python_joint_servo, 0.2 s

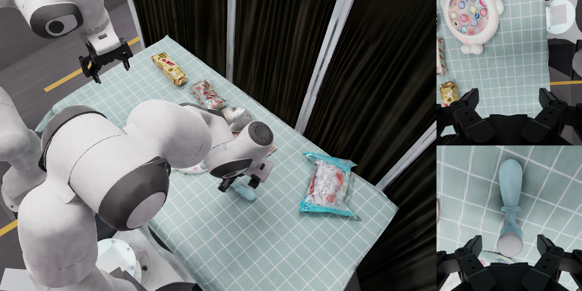R joints 7 17 3 -134 23 145 10, 486 -137 67, -10 23 -97, -91 -42 0, 78. L joints 0 -42 -1 -154 1 113 45, 330 249 313, 2 2 -100, -100 2 -2, 85. Camera 166 -527 1068, 31 43 -85, 81 -58 0
right.servo_j([0.117, 0.300, 0.048, -2.333, 0.399, 2.528, 0.175])
right.gripper.move(0.078)
left.servo_j([0.000, -0.725, -0.017, -2.683, 0.009, 1.971, 0.787])
left.gripper.move(0.085)

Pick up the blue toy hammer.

right.servo_j([0.109, 0.168, 0.024, -2.327, 0.337, 2.388, 0.226])
right.gripper.move(0.085)
